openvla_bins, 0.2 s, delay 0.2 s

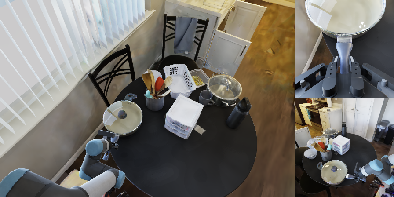R -228 283 1212, 11 17 98, 97 19 -14, 26. Camera 1231, 0 -59 -81

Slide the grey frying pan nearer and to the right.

128 131 127 128 128 128 1
